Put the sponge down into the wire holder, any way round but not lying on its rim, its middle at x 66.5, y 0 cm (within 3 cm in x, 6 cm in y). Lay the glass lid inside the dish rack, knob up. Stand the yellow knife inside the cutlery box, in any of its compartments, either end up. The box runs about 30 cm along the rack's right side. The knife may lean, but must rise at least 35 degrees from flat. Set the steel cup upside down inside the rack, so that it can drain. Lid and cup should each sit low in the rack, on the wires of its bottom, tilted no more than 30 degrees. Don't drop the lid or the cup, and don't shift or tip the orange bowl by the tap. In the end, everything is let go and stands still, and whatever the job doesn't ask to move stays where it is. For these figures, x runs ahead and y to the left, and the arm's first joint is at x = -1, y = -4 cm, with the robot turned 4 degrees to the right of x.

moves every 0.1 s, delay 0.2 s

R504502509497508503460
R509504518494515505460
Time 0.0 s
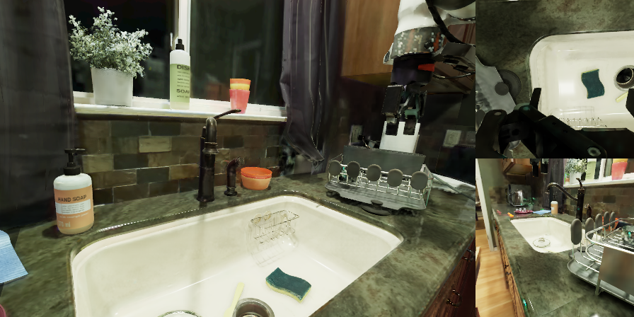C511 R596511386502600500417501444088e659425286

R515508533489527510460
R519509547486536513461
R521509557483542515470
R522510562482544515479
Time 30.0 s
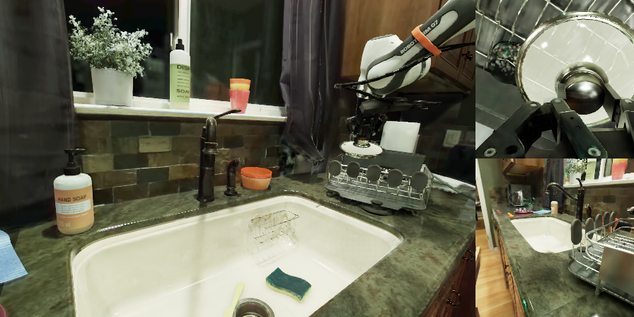C511 R620520470519591537402517509043e638426336

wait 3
R499512500
R498524499
R497538498499501500490
R496545499
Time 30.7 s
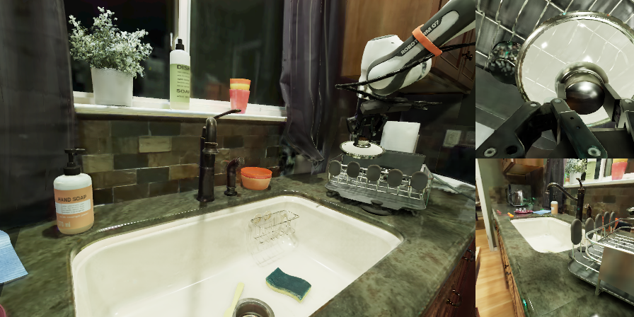C511 R620521470519591537402517509043e638427336

R496537501
R496533502
R497528503
R498524503
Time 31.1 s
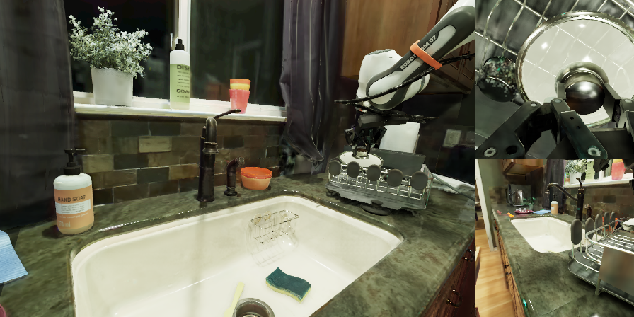C511 R619532468519591536402517509043e637428339

R498522502
R498520502
R499517502
R499513503
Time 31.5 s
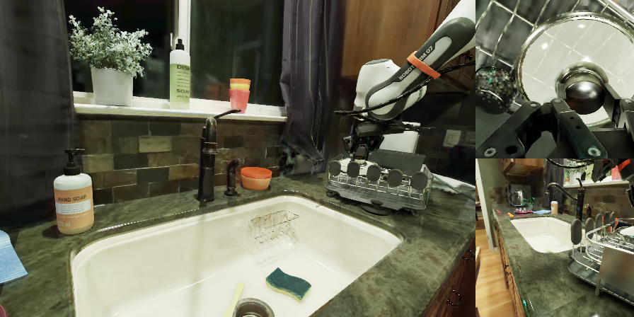C511 R618538468519591536402517509043e636429342

R500511503
R500511503
R500512503
R499513503
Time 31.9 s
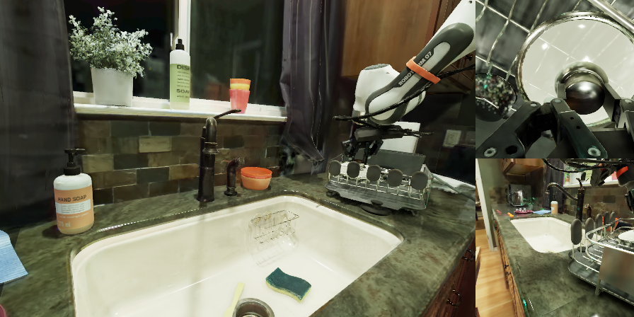C511 R618542467519591536402517509043e636430343

R500512503
R500509503
R500508503
R499508503
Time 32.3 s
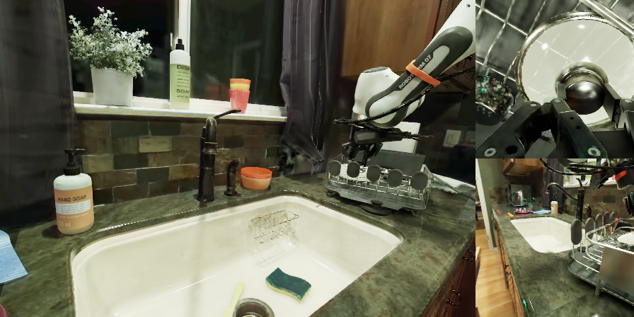C511 R618544467519591537402517509043e636430344

R499508503
R499508503
R499508503
R499508503
R499507502
R498507502
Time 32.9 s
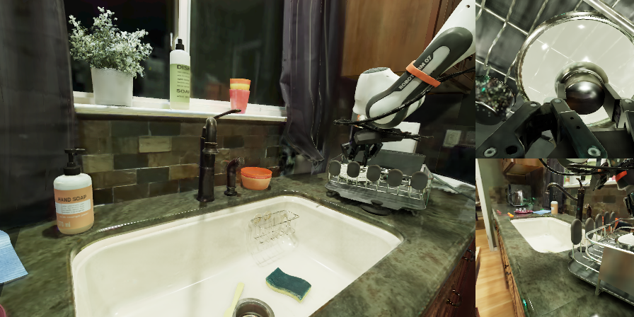C511 R618544468519591537402517510043e636430344

R498507502
R498507501
R498507501
R498507501
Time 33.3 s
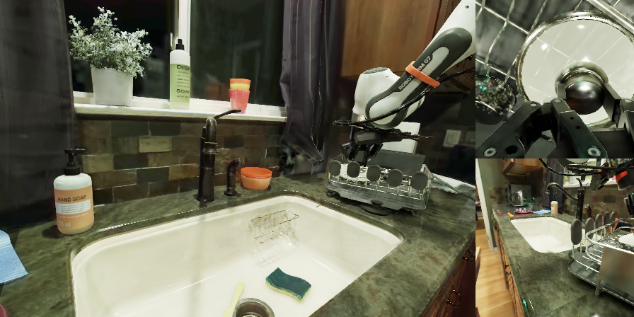C511 R618544468520591537402517510043e635430344

R498507501
R497506501500501500527
R497506500500501500527
R497506500499501500527
R499502500499500500521
R499482496500500500513
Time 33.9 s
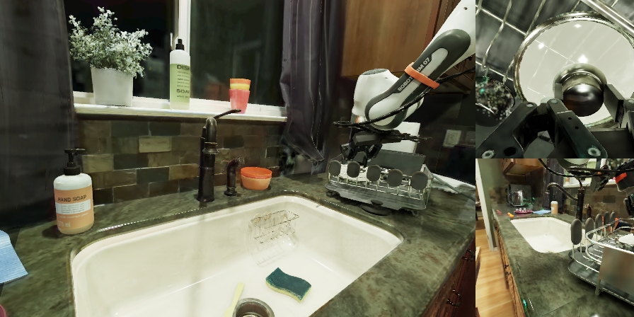C511 R617546468520591537402517510052e635431345

R497465492500499500505
R487455491498488500500
R479449488495478500500
R474454489492468499500
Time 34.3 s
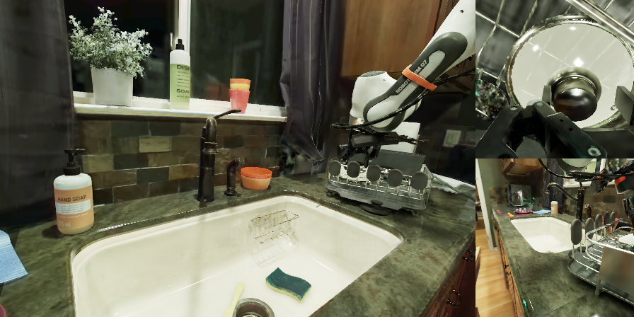C511 R615545468519591537402516509069e634431345

R474461492490463498500
R475469496490460498500
R476473499490459498500
R475476501490458499500
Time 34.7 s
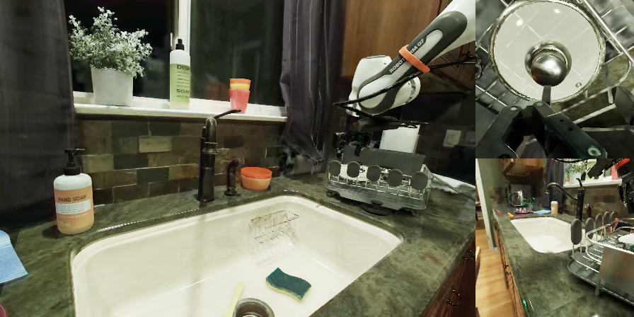C511 R606535468507593536404516479069e635429341

R473477503490457499500
R471481503490457499500
R470483502490456499500
R470487499490456499500
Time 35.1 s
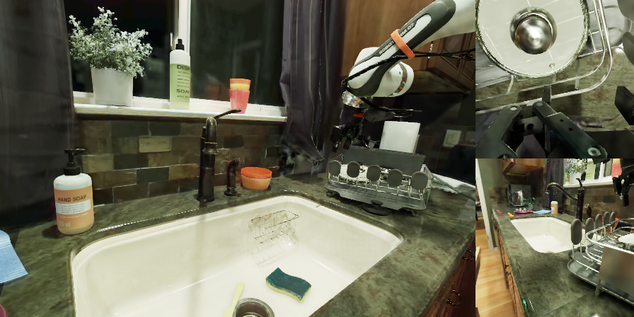C511 R598530468495596528420514441069e635430343

R470490497490456499500
R471494493491456498500
R471496490492456498500
R472501484493456497500
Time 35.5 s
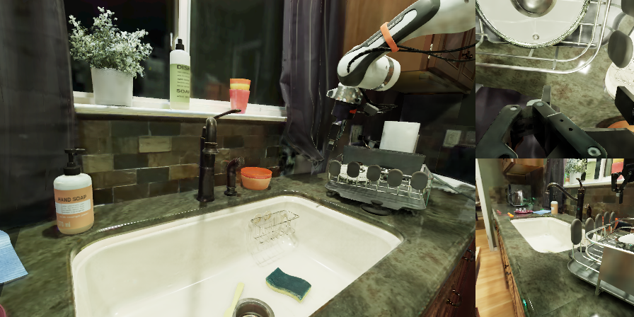C511 R589530467489598516453509412069e634433348

R473504479494456497500
R476511472495456496500
R479515468496456494500
R482521461498456493500
